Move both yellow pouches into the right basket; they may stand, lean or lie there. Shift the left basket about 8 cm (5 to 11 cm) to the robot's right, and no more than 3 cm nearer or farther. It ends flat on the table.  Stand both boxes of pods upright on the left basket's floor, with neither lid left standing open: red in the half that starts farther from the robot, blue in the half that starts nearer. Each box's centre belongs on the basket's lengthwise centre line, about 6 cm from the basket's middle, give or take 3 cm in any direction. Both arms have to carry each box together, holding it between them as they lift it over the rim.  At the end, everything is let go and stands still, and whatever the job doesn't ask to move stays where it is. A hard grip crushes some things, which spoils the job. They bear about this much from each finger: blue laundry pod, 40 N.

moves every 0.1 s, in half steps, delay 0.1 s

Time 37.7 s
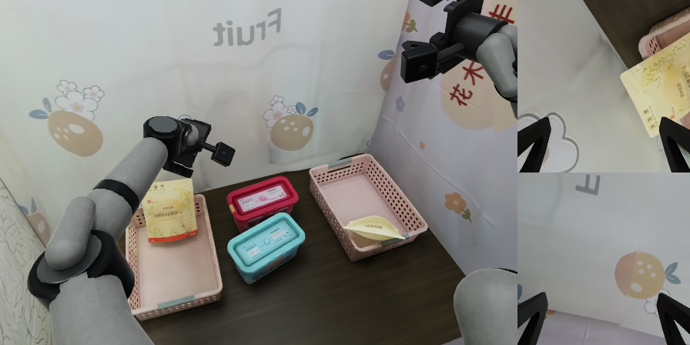C548 R562561389448513585474403499089e619627301 L455655398493593537483535408089e454591290

L422558468485442465500e484544498
L444550470486456474500e488532497
L466536478492474485500e494522498
L484522489495488495500e498510499
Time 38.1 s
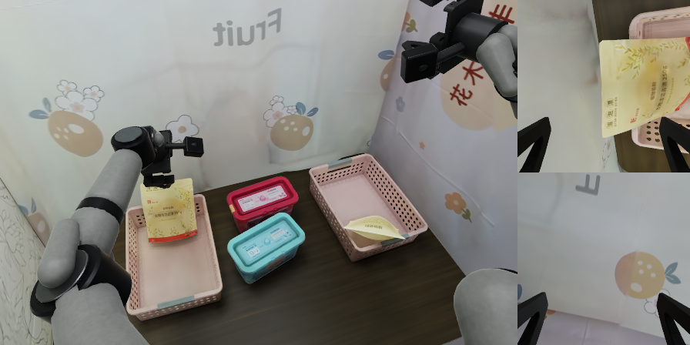C548 R562561389448513585474403499089e619627301 L442662394501596528519528406089e452597290

L495510495
L499506498
L497506497
L499506498
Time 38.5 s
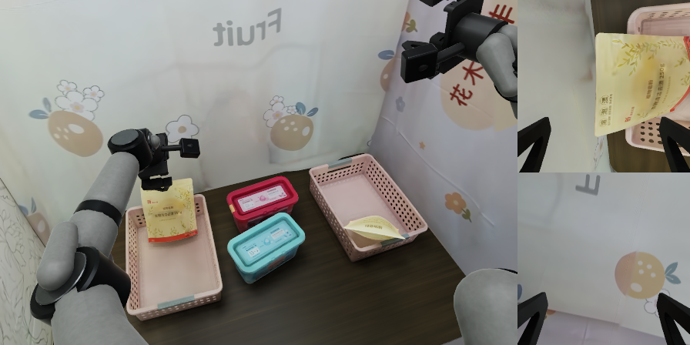C548 R562561389448513585474403499089e619627301 L442663393501596528520527406089e451598290

L499508498
L499506498
L499506498
L500504500
hold
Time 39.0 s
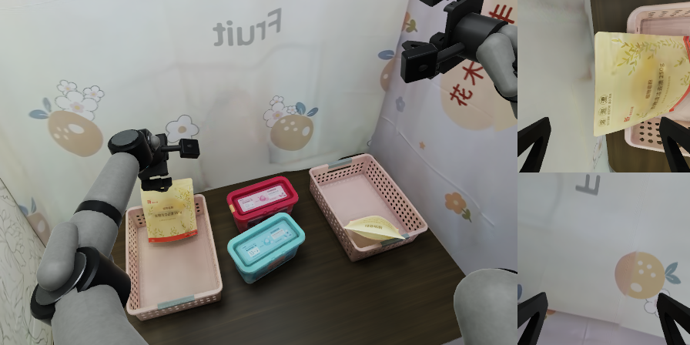C548 R562561389448513585474403499089e619627301 L442663393501596528521527406089e451598290

hold
hold
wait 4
L500520500
L502542501
